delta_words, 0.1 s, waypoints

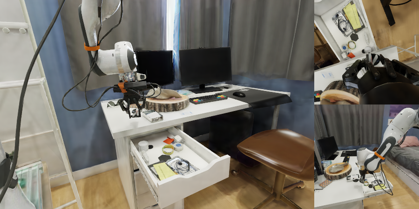R -127 267 753, 7 100 0, -100 7 -6, 47. Camera 343, -2 28 96, 100 6 0

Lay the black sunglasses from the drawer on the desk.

R left 34 down 39 away 48 cw 1 close 39
